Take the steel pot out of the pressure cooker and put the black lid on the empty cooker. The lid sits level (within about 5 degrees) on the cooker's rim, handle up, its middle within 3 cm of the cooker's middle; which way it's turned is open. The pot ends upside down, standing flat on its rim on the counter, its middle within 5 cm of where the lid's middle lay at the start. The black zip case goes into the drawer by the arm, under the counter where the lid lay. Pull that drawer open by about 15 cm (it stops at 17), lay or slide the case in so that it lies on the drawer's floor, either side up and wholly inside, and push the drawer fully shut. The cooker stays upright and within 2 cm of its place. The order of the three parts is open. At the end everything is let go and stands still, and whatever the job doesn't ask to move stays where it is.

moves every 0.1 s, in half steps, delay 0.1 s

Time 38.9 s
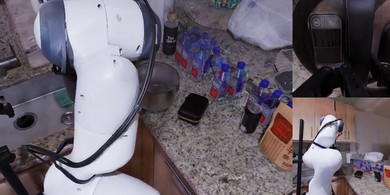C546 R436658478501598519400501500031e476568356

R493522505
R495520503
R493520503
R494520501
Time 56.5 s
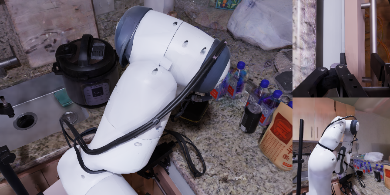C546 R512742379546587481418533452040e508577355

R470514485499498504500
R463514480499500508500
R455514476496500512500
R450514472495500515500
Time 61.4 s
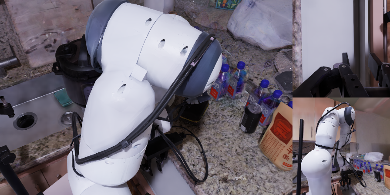C546 R506727377516594471413500450034e497564339

R589374563516480501500
R588366567518478503500
R587368575517474505500
R584372583517474507500
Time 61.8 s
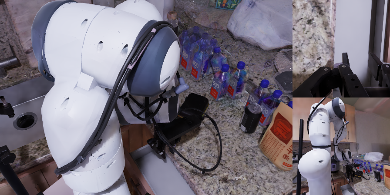C546 R517712386512597480417499445034e480558331

R574394581515476509500
R559416583512478512500
R548438577510482514500
R542454580509482518509
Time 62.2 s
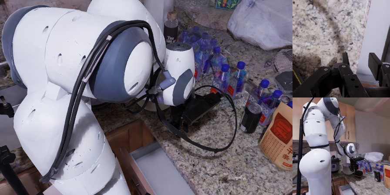C546 R528697398511599491424502436034e473557327

R540466588511482520509
R540476592511482522506
R541486598510482524506
R542494600510482526506
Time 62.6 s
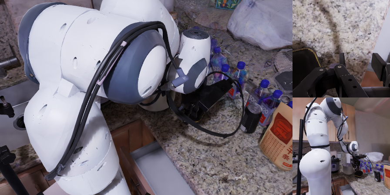C546 R535691408505600499429503429043e479557328

R544498604510480526506
R533502580507486521500
R535502581507486521506
R537502583509484522506
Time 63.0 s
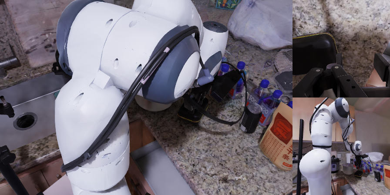C546 R541690420497600505436501423049e490560333

R542498588509484522507
R536498575507488517500
R536500567505488517507
R529502559505490517507
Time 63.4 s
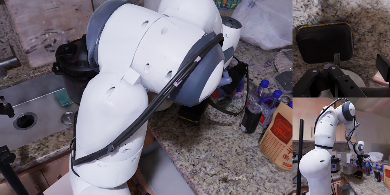C546 R545689431489599510441501419055e500564336

R528502553504490515506
R525502547504492513500
R522502540502492512500
R517502531500494510500
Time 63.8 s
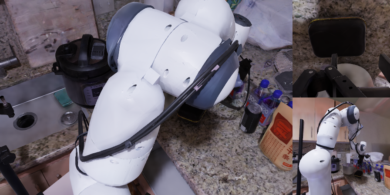C546 R549689438484598513445502417062e506567339

R516500527500494510500
R514500525500494510500
R512500524501494508500
R513502522501494508500
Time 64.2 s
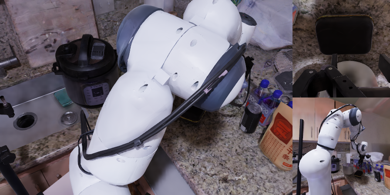C546 R551689441481597514447502415062e510569340

R509502518499496508500
R506502513497498508500
R503502509497498506500
R501502506497498506500
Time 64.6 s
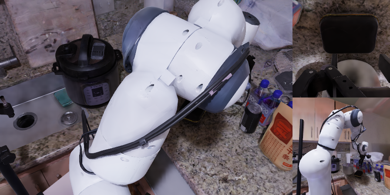C546 R552689443480597515448502415062e512571341

R501502504497498506500
R499502504
R501502504
R501502504
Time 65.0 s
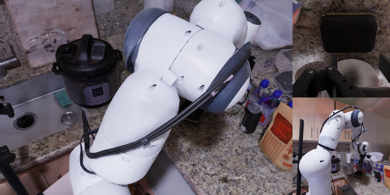C546 R552689443478597514448501415062e513571341

R501502504
hold
hold
hold
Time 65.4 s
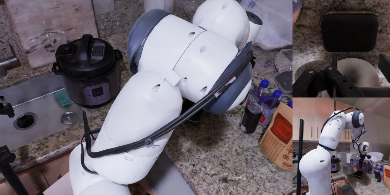C546 R552689444477596514448500414062e514572342

R501500496
R501500494
R501500494
R501500496
R501498496
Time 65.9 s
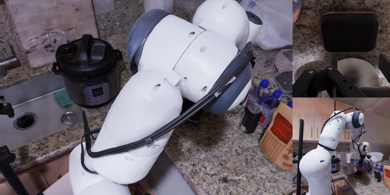C546 R552689444477596513448500414062e514572342

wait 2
R482518511502500502500
R463536526503498505500
R447556540507498509500
R455554539507500509500
R454562545509500510495
R453564549510502512495
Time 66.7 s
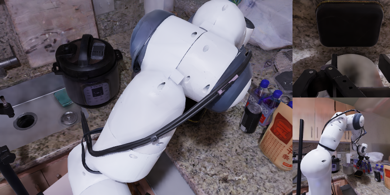C546 R545695447474596513450498413061e515575345

R448566556512502512500
R455554549510502512500
R455556551510500512500
R457560554510500512500
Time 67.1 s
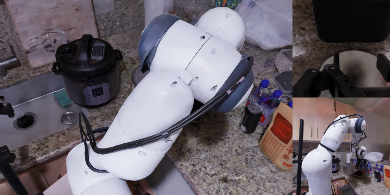C546 R538703452469594515451498413057e519579349

R463554553511500510500
R474556544509502508500
R486556534509502506500
R500552524508502503500
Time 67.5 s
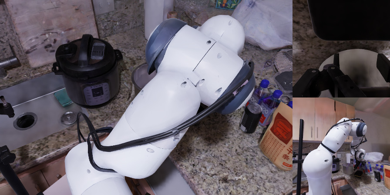C546 R533711456466592517452498413057e522584352

R509548518506502503500
R518534511
R527520508
R532510505504508499500
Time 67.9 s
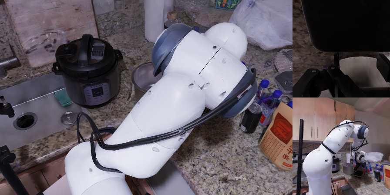C546 R533717456464592518451498413057e524588354

R536506504504514499500
R540504503504526499500
R544504503504536501500
R543506499502544500500
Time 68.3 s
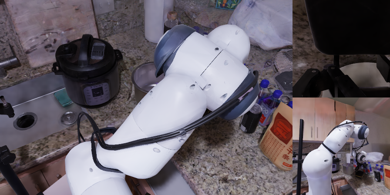C546 R538718457466592521446499416057e525589353

R542506493500546498500
R541506486498548498500
R540502478496548497500
R539498472493550495500
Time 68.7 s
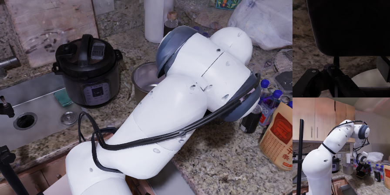C546 R545719457471591528430500428057e526589353

R540496466491550494500
R536494463491548492500
R532492463491548492500
R531494460491548494506
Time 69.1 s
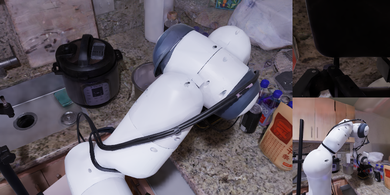C546 R552720453479593530416499445057e524587352

R527494458491548494506
R526494456490548496505
R524496455492548497500
R520496453492548497500
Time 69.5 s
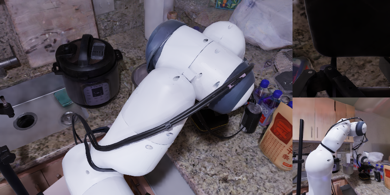C546 R558720449488595530406499465063e521584353

R518498452492548497500
R512498449490548498500
R510498449490548498500
R507496446490548498506
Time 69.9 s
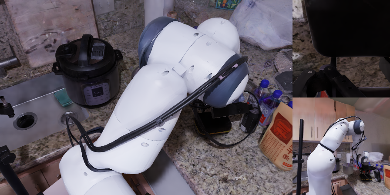C546 R563720443495596527401499486063e517581354

R505496444492548499506
R500498441492548501500
R498498439492548501500
R494500436491548503500
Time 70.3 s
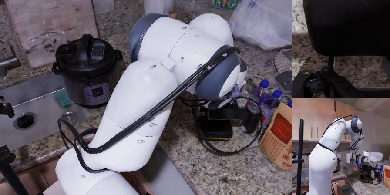C546 R566720436501597523400500508070e513579355

R489500433489548502500
R483500430489546502500
R477500427489546504500
R469498420491546505500
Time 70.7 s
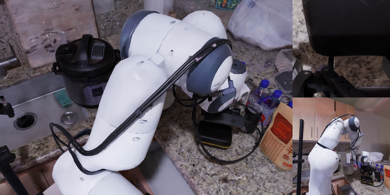C546 R567720427505598517405500530070e509576355

R462498413493546503500
R453498405495542503500
R445498402498540502500
R435498400500532500500
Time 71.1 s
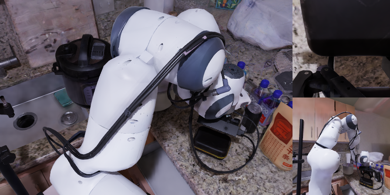C546 R565720416507599512413500549070e504573353

R429496401500526500500
R423494410502514500500
R428492421502506500500
R437492439502500500500
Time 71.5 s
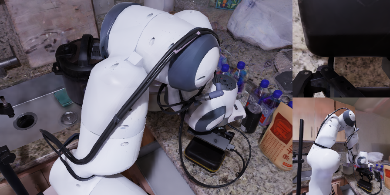C546 R558721403508599510418500558070e501569348

R443492454502490500500
R449492465502484500500
R456494471502480500500
R465494476502484500500
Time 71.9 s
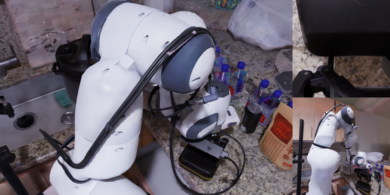C546 R551720396507599510416500555070e498566344

R471496479502484500500
R472496483502484498500
R472496483502484498500
R472496483502482498500
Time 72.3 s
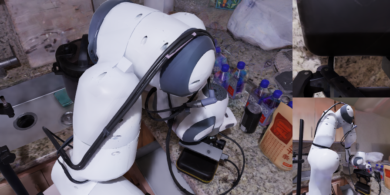C546 R548720394506599511412500548070e498565342

R470496483502482500500
R476496486502486500500
R482496489502492498500
R487496492
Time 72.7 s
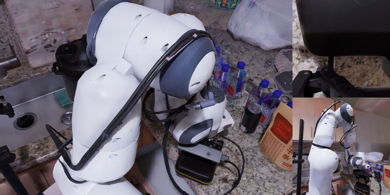C546 R545720393505599511409500542070e497564340

R487496494
R488496496
R488496496
R490496496
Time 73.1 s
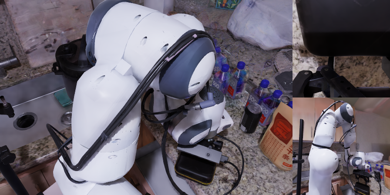C546 R545720392505599512409500541070e497564340

R494496497
R496498497
hold
hold
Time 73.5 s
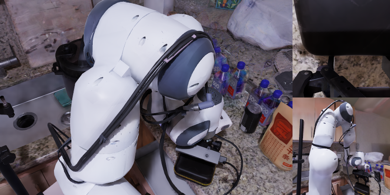C546 R544720392506599512409500540070e496563339

hold
hold
R504466503
R504434503
R502408500498500500500
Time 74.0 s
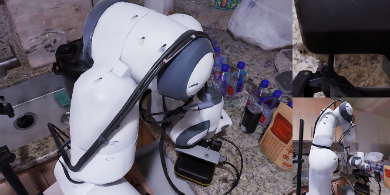C546 R544719392506599513409500540070e495563338

R499394496496500497500
R490406486490502488500
R481426479485504481500
R475458468478504472507
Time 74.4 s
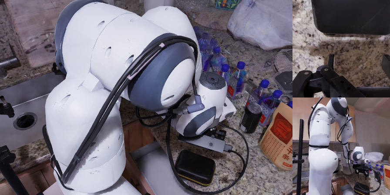C546 R545706393509599512408504539070e487558329

R472480459474506463507
R475494457472506459508
R479498458471506455500
R484496461471506453506
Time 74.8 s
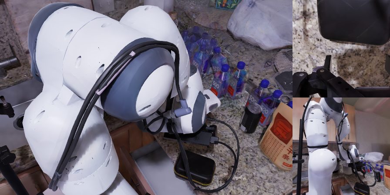C546 R540703388525597500410524536078e480556323

R489494466472506451500
R490490472474506449506
R491488478476506447500
R487488490478506446500
